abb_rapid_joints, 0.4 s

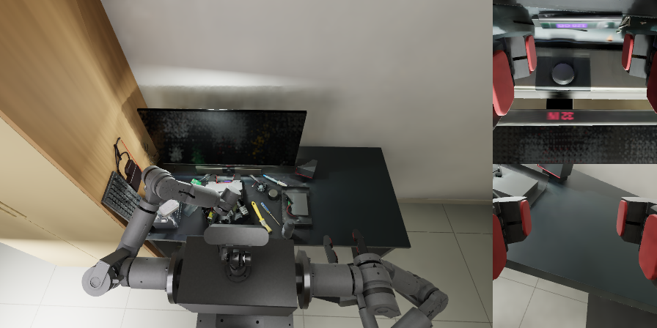R joints -105 37 -37 -116 77 -119 -86, 243 -432 118, 94 2 -33, 13 -94 31, 106. L joints -32 114 49 -87 104 -52 -126, 596 127 28, 73 8 -67, -7 100 4, 106. Camera -176 -44 1320, 56 4 -83, 4 -100 -2
T_ROB_R: MoveAbsJ [-104.5,37.0,-36.6,-115.9,76.6,-119.2,-86.0], vmax, fine, tool0;
T_ROB_R: g_MoveTo 106.0;
T_ROB_L: MoveAbsJ [-31.7,114.1,49.0,-87.0,103.5,-52.2,-125.7], vmax, fine, tool0;
T_ROB_L: g_MoveTo 106.0;

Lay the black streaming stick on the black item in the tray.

T_ROB_L: MoveAbsJ [-27.1,111.4,45.8,-86.5,108.6,-56.8,-125.4], vmax, fine, tool0;
